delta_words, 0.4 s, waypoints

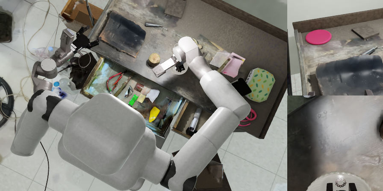R 172 1233 338, 0 100 0, -49 0 87, 22. L -228 1096 457, 66 29 70, 72 2 -69, 70. Camera 1259, 0 99 15, 100 0 0

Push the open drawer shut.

R up 30 tipaway 0 open 13 L left 7 down 18 near 42 tipnear 2 tipleft 2 close 15
